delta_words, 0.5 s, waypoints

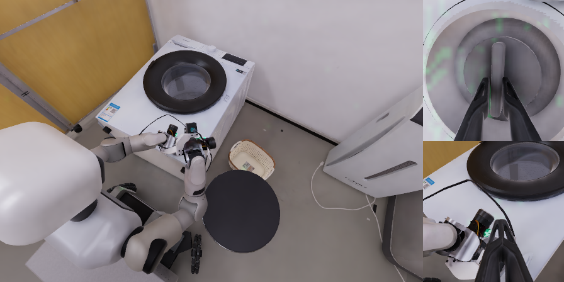R -76 589 347, -30 30 90, 95 13 27, 0. L -143 840 391, 38 91 14, -29 26 -92, 11. Camera 1298, 2 89 45, 100 -2 0

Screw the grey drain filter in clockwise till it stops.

R left 1 tipaway 0 L down 4 away 1 tipaway 6 cw 15 tipleft 3
